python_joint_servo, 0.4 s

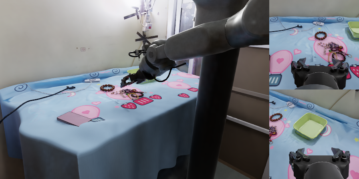R joints 30 -5 -100 124 76 -20 11, 395 -295 189, 56 27 -79, 43 -90 0, 89. L joints 111 -75 -31 -123 -9 20 0, 292 212 112, 79 -11 -60, -13 -99 2, 89. Camera -330 730 391, 70 -62 -35, -66 -75 0
right.servo_j([0.523, -0.089, -1.740, 2.164, 1.327, -0.347, 0.194])
right.gripper.move(0.089)
left.servo_j([1.935, -1.309, -0.545, -2.147, -0.160, 0.345, -0.007])
left.gripper.move(0.089)

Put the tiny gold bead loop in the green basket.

right.servo_j([0.433, 0.363, -1.710, 2.050, 1.579, -0.338, 0.411])
